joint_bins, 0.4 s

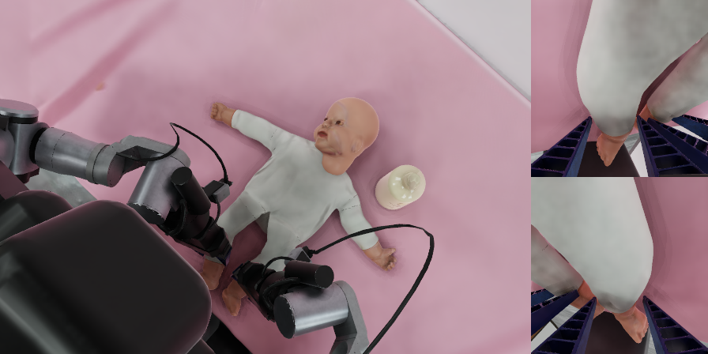R joints -19 -48 49 -119 -60 72 -31, 142 -85 27, -17 40 -90, -13 -91 -38, 60. L joints -16 34 -52 -120 43 74 10, 144 -1 29, -8 -44 -90, 33 -86 39, 58. Camera 187 -105 1136, 13 13 -98, 69 -73 0

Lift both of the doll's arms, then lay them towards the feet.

129 116 116 119 115 129 134 147 129 133 137 114 134 138 115 144
